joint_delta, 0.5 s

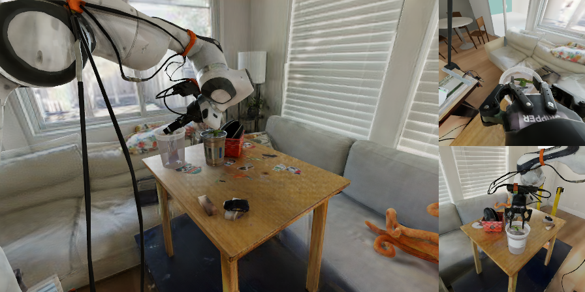R joints 13 20 -12 -93 54 81 57, 537 247 147, -40 75 -52, 88 48 1, 55. Camera 133 -437 385, 64 67 -38, 72 -70 -3

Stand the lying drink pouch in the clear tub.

R505501500493486508489514
